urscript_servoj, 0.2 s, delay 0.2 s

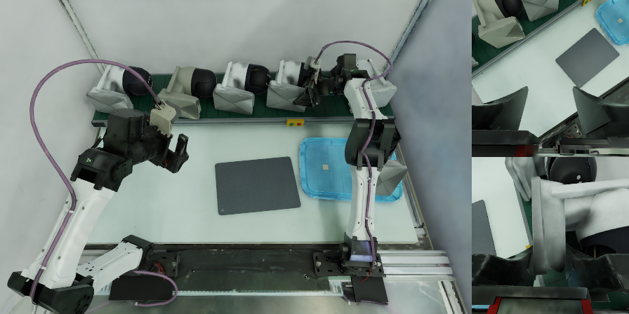R joints -3 144 133 -49 -64 -55, 562 -193 125, 27 88 -39, 95 -30 -4, 42. L joints -20 58 71 -51 10 11, 249 195 281, 68 -42 -60, -55 -83 -4, 85. Camera -175 8 951, 51 2 -86, 1 -100 -2
servoj([-0.0596, 2.5207, 2.3276, -0.8578, -1.1093, -0.9542]) # right
rq_move(133) # right
servoj([-0.3453, 1.0043, 1.2321, -0.8939, 0.1690, 0.1838]) # left
rq_move(3) # left

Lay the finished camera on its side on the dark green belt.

servoj([-0.0606, 2.5292, 2.3430, -0.8706, -1.1130, -0.9619]) # right
rq_move(48) # right
rq_move(1) # left
